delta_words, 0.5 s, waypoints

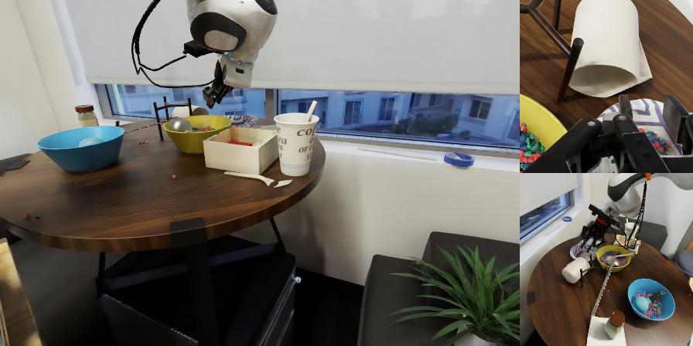R -141 151 840, -44 69 57, 59 -25 76, 32. Camera 246, -1 42 91, 100 2 0

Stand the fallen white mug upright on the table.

R left 9 down 13 away 14 tipnear 1 cw 2 tipleft 3 open 1
